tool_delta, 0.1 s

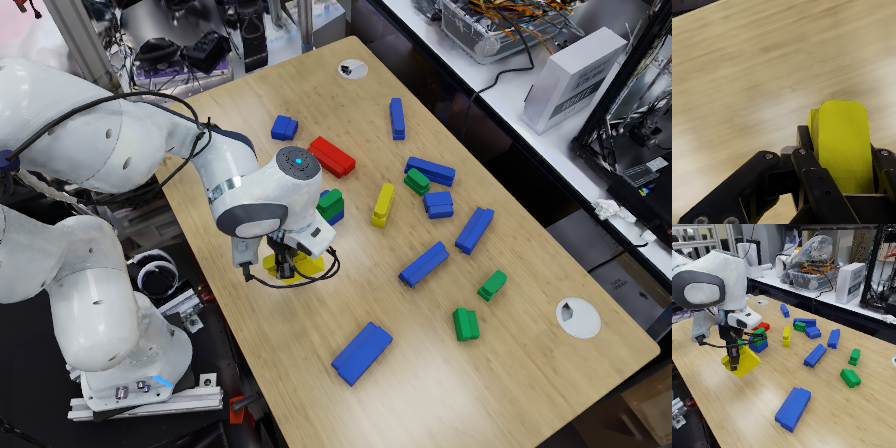R -117 890 450, -18 98 -2, -17 -2 99, 32. Camera 978, 0 85 53, 100 0 0

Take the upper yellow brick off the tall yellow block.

R497501498502497501468
